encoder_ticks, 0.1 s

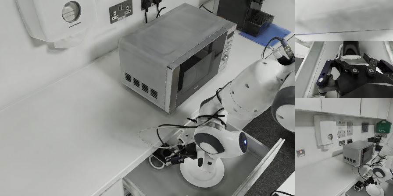R joints 17 25 -7 -137 155 151 30, 527 97 -129, 65 28 -71, 22 -96 -18, 88. Camera 93 579 848, 55 -44 -71, -62 -78 0
2240,2328,1965,488,3816,3771,2384,88

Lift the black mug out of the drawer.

2259,2399,1953,547,3835,3758,2390,88
